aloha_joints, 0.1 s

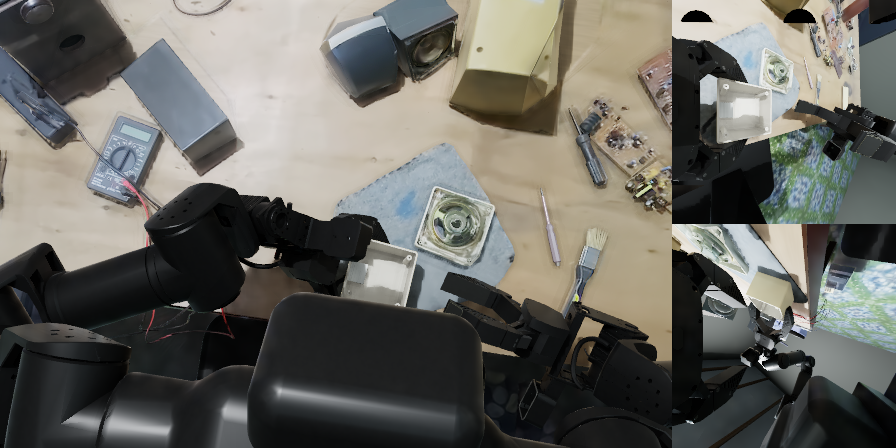R joints 43 -67 11 -120 94 -10 -46, 190 -98 150, 24 97 3, -41 8 91, 108. L joints -10 44 -51 -137 -7 52 -54, 207 -28 38, -7 -63 -77, -99 11 0, 93. Camera 97 16 1103, 17 2 -99, 14 -99 0
[-0.172, 0.761, -0.884, -2.393, -0.122, 0.909, -0.934, 0.86, 0.749, -1.177, 0.197, -2.100, 1.641, -0.183, -0.798, 1.00]

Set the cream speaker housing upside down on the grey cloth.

[-0.172, 0.761, -0.884, -2.393, -0.122, 0.909, -0.934, 1.00, 0.749, -1.177, 0.197, -2.100, 1.641, -0.183, -0.798, 1.00]
